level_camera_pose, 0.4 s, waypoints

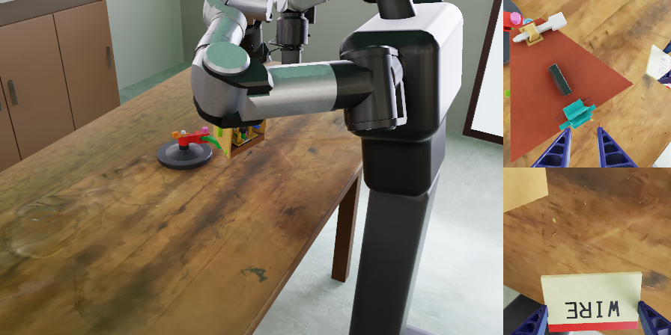R 115 615 1388, -7 94 -33, 14 33 93, 66. L -12 491 1246, 2 81 59, 90 -27 33, 21. Camera 788, 0 51 86, 100 0 0
R529654597493594467514533593066 L497623561502581559590473533021

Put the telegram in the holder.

R518636591489587451549548573062 L498619562492576565565454561017
